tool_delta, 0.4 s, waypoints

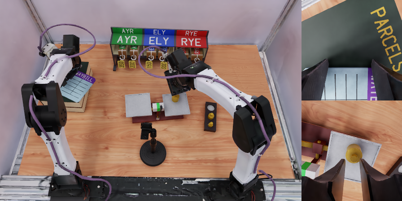R 102 835 534, -17 87 46, 93 -1 35, 25. L -378 851 620, -59 74 32, 47 0 88, 69. Camera 965, 0 86 50, 100 0 0

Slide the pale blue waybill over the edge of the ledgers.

R492501516500500499501 L528512489493508491501
